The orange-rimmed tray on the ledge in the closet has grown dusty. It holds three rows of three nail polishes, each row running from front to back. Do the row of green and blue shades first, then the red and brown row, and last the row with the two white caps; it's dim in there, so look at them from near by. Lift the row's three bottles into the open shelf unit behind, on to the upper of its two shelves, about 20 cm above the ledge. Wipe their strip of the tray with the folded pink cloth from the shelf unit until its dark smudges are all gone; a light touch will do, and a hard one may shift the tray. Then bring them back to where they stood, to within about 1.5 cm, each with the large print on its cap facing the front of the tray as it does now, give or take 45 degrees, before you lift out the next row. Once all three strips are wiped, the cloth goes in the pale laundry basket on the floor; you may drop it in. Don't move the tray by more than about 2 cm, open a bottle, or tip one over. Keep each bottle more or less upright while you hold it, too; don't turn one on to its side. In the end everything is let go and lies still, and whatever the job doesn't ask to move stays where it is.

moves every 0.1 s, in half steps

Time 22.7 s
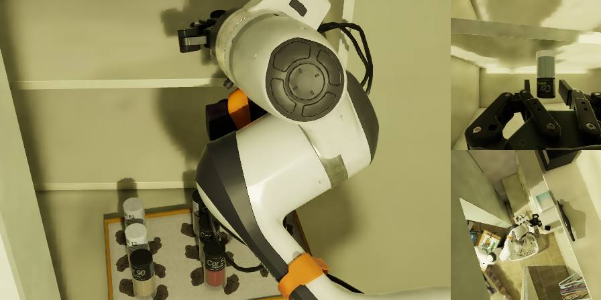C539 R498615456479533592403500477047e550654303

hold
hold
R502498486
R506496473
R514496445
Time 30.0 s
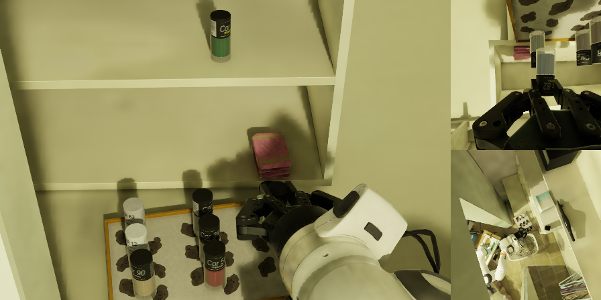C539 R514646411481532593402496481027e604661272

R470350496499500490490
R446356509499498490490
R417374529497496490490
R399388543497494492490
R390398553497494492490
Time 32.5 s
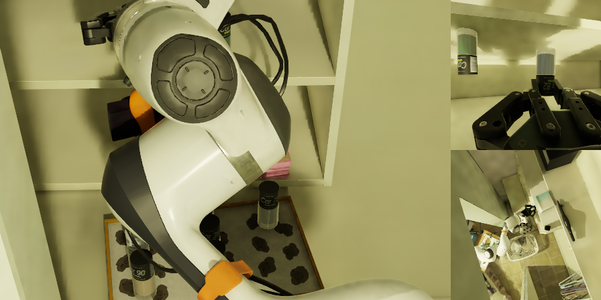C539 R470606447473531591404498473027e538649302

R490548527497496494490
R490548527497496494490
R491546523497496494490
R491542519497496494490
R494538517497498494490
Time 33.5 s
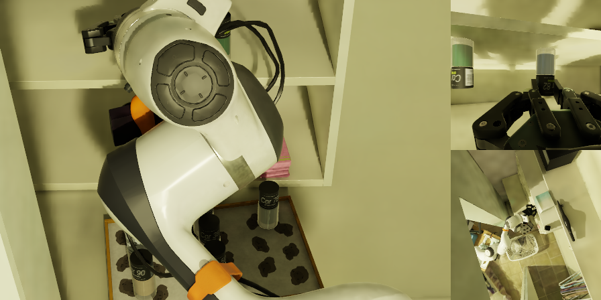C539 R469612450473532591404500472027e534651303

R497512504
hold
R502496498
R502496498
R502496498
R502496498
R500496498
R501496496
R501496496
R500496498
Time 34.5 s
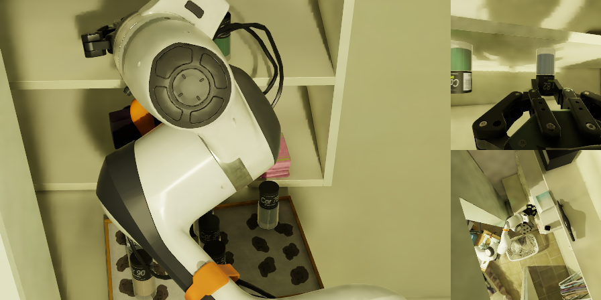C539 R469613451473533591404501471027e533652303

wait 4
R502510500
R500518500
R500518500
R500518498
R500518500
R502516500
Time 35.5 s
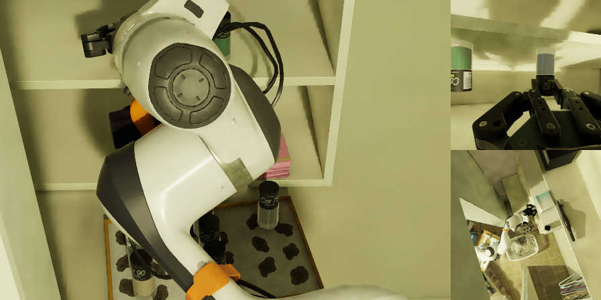C539 R469613451473533591404501471027e534652303

R500516500500500502520
R500516500500500502520
R500514500500500502520
R500510500500500502513
R498504500
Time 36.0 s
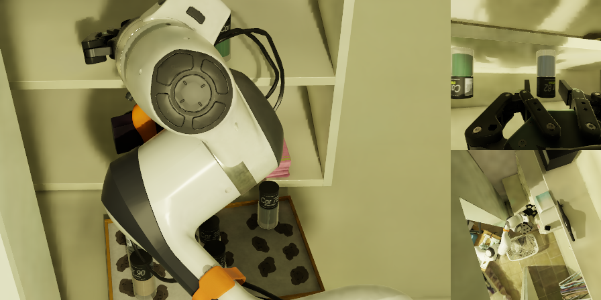C539 R469615451473533590404501472047e536652303

hold
R498496500
R498496500
R500496500
R500496500
R500496500
R500496500
R506494487
R510494471
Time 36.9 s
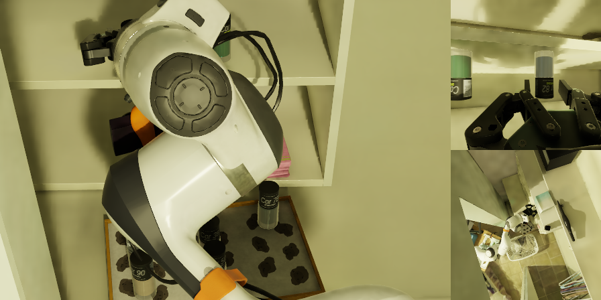C539 R469615450473533590404500471047e538652303

R520494444
R527492421
R525494423
R534506416
R541516411497504495500
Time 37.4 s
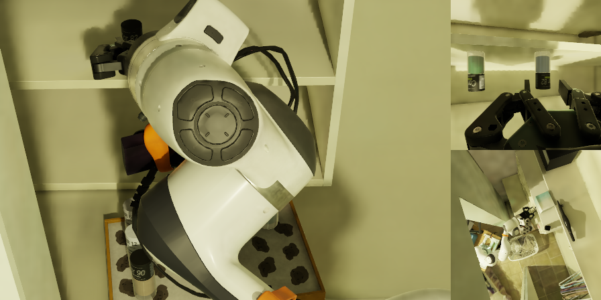C539 R473614440471531591405498470047e556650300

R547522406495504495500
R561532411493506493500
R569540421493508493500
R574546431493510495500
R575550440491510495500
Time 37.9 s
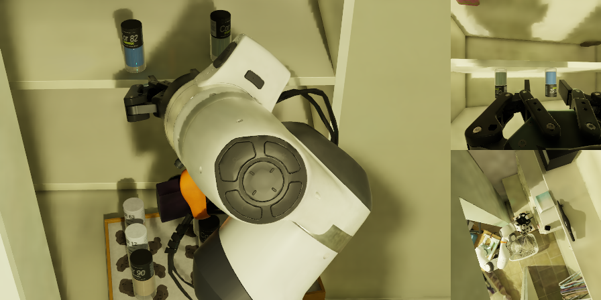C539 R485621428474533591404499473047e575649293

R574550446491508495500
R574548448492508497500
R550530458494504499500
R552530461494504499500
R554530461494506499500
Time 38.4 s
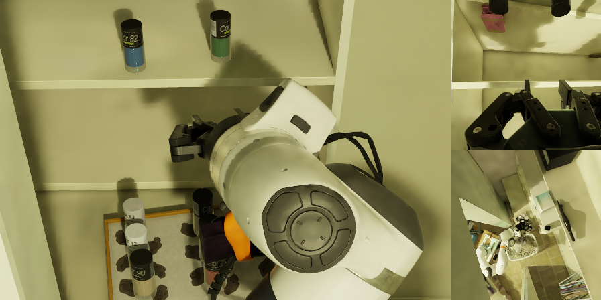C539 R496630422478537590403500477047e586650285

R564536458492506499500
R549522464494506497500
R551526467494506497500
R553532467494506499500
R555538467494506499500
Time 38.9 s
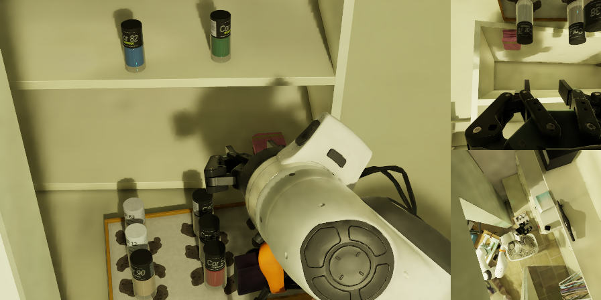C539 R506638418482540590402500480047e594652279

R544526472
R533526480
R520524489
R511524493
R508522499
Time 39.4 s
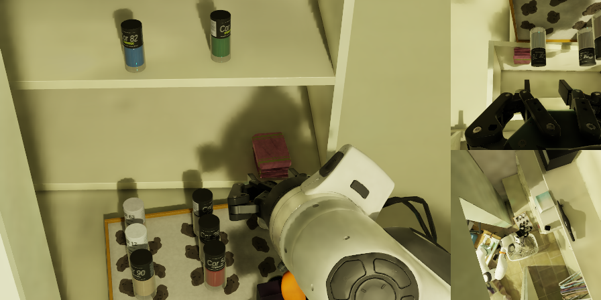C539 R513647415483543589402499482047e600656275

R506514499
R506502501
R504496501
R502494502
R499496504
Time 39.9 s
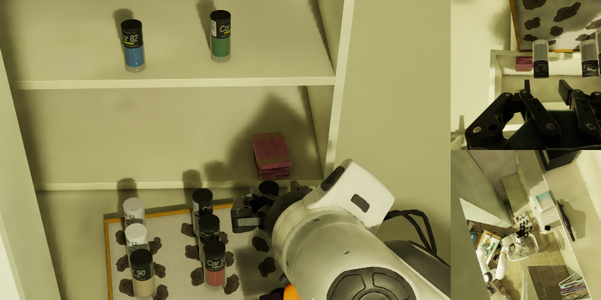C539 R514653415484544589402499482047e601658275

R499498504
R499494504
R499488504
R500482502
R498478502
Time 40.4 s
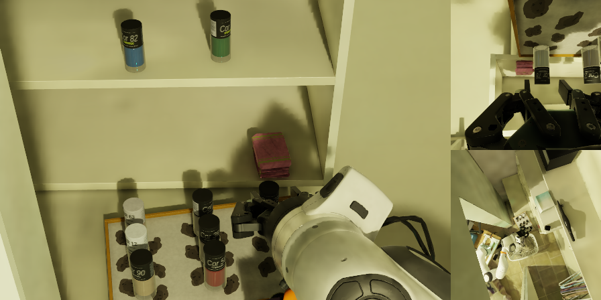C539 R514656416484544588402499482047e601659275

R498478502
R498478502
R500480500
R502482500
R502486500
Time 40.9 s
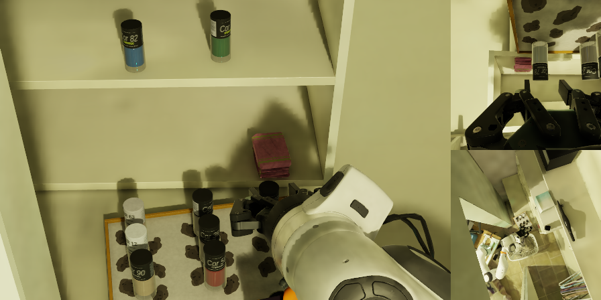C539 R513654415483542589402499482047e601659275

R502492502
R502496502
R501498504
hold
hold
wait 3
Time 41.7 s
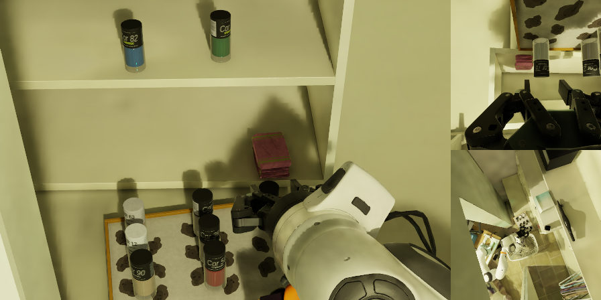C539 R514652416483542589402500482047e601659275

hold
hold
R500504502
R500504500
R500504500
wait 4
R497510510498502500500
R496518518
R494530531
R492536541
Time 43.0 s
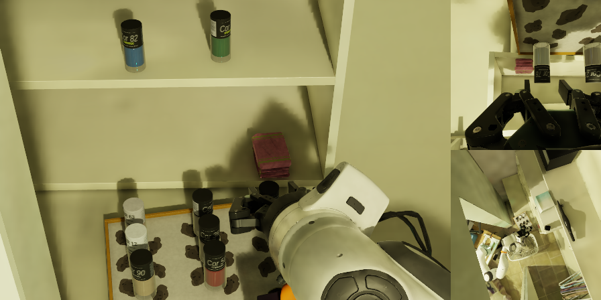C539 R513656418484543589402500483047e600659277

R494532542
R493526537
R494514525
R496506514
R497500506
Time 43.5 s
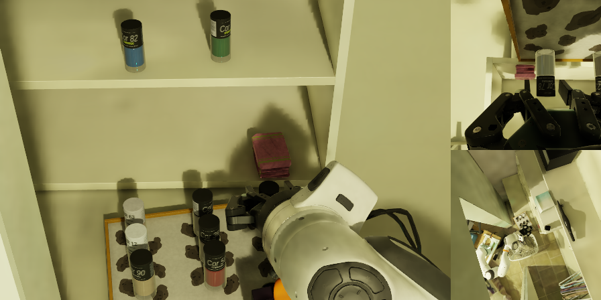C539 R513660423485544589401500483047e597660280

hold
R498502502502498500460
R498502502502498500460
R498502502502498500460
R498504500502498502466
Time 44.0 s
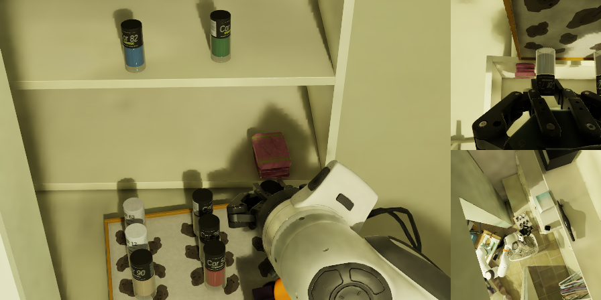C539 R513660424485543589401501483027e597660280

R498504500502498502473
R498504500500500502473
R498504498500500502473
R498504498
R498504498
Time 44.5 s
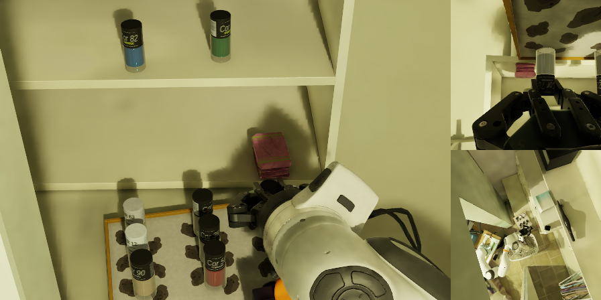C539 R513660424485542590401500483027e597661280

R498504498
R498504498
R499488496
R499472494
R500438488
R502404484
R504372482
R504352482497500494490
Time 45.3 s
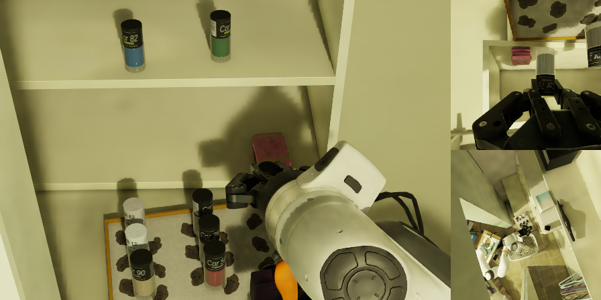C539 R512647422482540590402496482027e596659281

R487344490497498492490
R472344496497496490490
R449350507498494488490
R433356515496492487490
R424364526495490489490
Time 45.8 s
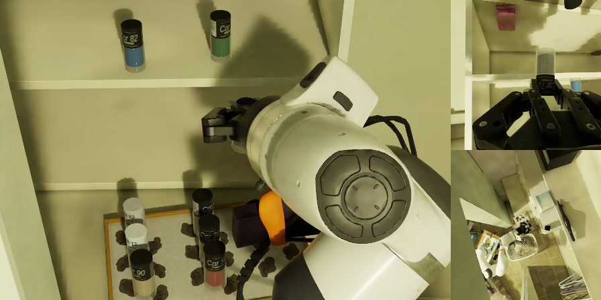C539 R503622421477540589403496476027e587651285

R420368535497490490490
R434396553497492490490
R448424570497496490490
R466450574497498492490
R479472582497500492490
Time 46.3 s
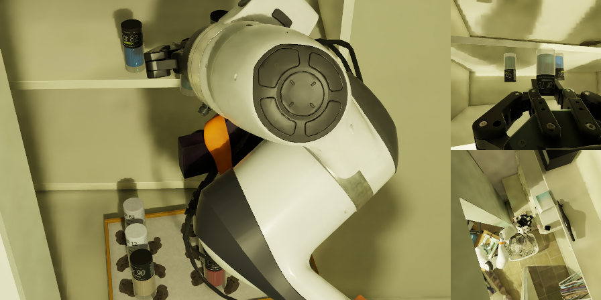C539 R488609431473541587404497471027e567647295

R488482585497500492490
R495486580499500492490
R498488570501500494490
R500488557
R504490547
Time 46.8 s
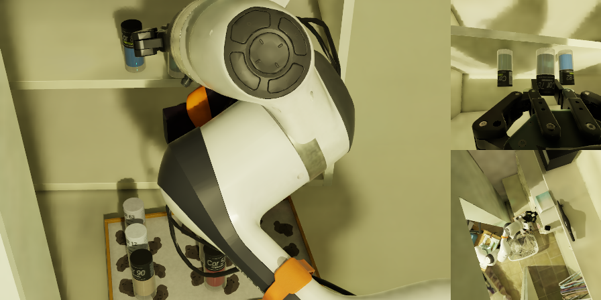C539 R484611443473543586404498472027e551648300

R507492539
R508494533
R507492523
R507494519
R506498517503498494490
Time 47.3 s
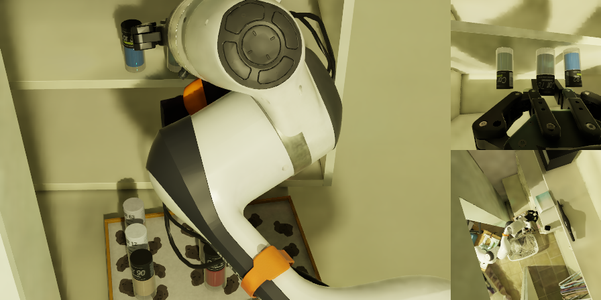C539 R484612448474543587404498472027e544649301

R505500519503498494490
R503504519503498494490
R503504519
R504500515503498494490
R507496511503498494490
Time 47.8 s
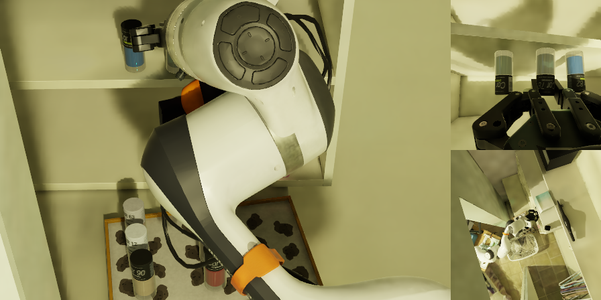C539 R483614450474543587404498473027e540649302

R507492507503498494490
R509490505503498494490
R509490505503498494490
R508492503
R504494501
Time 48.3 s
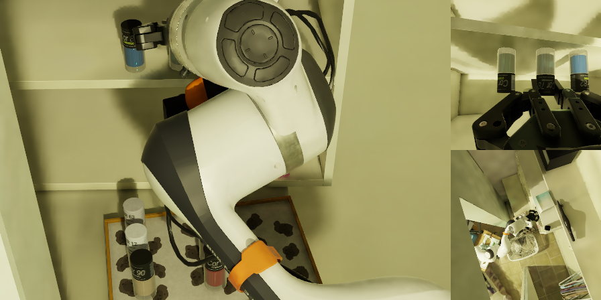C539 R484614451474543587404500472027e539649302

R502494498
R500496498
R500496498
hold
hold
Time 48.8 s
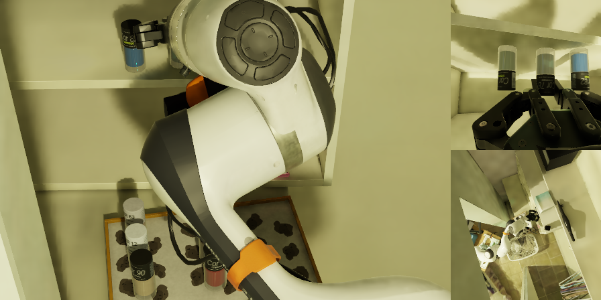C539 R484613451475542587404501472027e538649302

hold
hold
hold
hold
hold
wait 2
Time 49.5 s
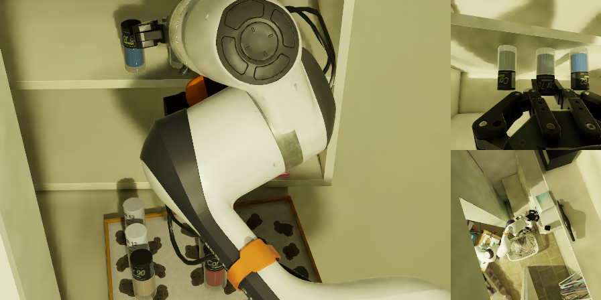C539 R484613451475542587404501472027e538649302

R500508498
R500516498
R500516498
R500514498
R500510498
R498508498
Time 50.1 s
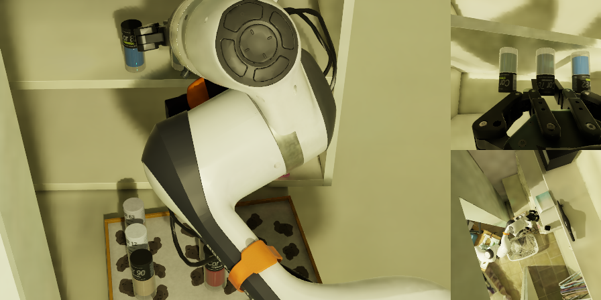C539 R484614451475543587404502472027e539649302

R498508498499500504520
R496508497499498504520
R498508498499500504520
R498506500499500504513
R496506499
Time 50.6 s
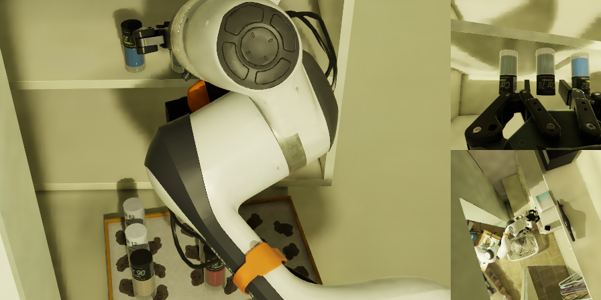C539 R484615451475543587404501472047e541649302

R496502501
hold
hold
hold
hold
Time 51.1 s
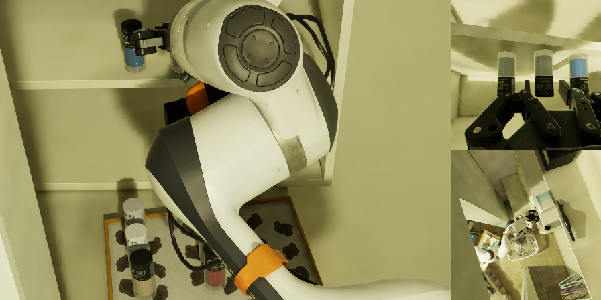C539 R484615451474543587404500472047e542650302

hold
hold
R506498485
R510498469
R520498442
R531500422
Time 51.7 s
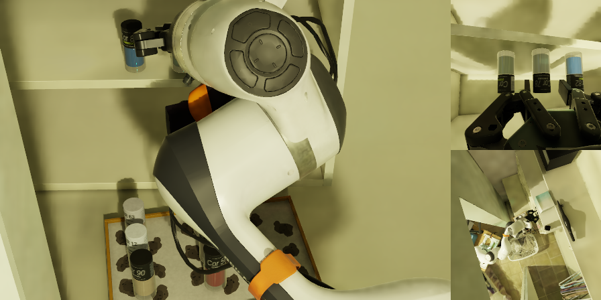C539 R484614448473542587404499471047e546649302

R532504416
R544522415497506494500
R552542418495508493500
R553550425493510493500
R562566448489514492510
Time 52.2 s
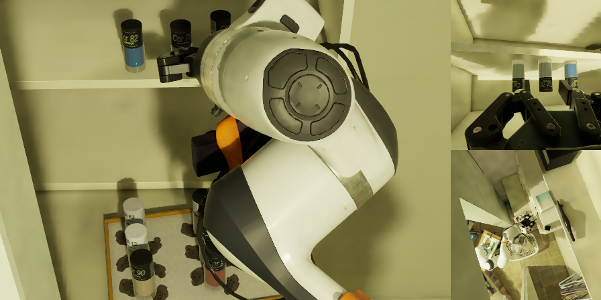C539 R493615435474541587404498473048e568648295

R567576469487518494510
R569582485487520494508
R554564491489516494500
R555566499491516495506
R560568504491518495506
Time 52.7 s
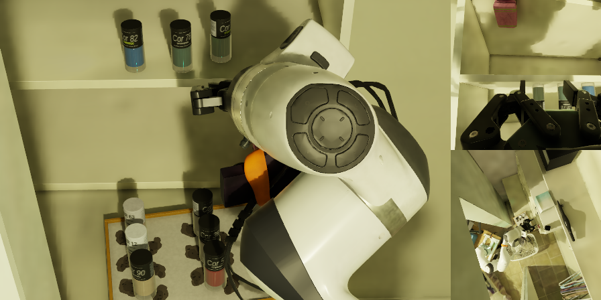C539 R503626433481547586402498480061e577650291

R569576510489522492505
R558562506491518493500
R552566507493516493500
R548574507493516495500
R549584509493516495500
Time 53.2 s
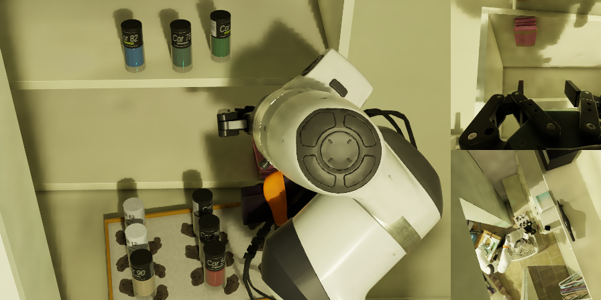C539 R511637436487550586401498487063e581652290

R542572506493514495500
R530566504495510495500
R520558503497508495500
R514554502499508496500
R510548501501506496500
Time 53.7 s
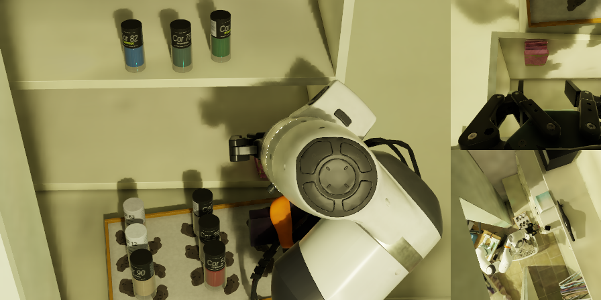C539 R516650437492553584400498491063e584656290

R510540501501506496500
R510528501
R510522501
R508518501
R508520501
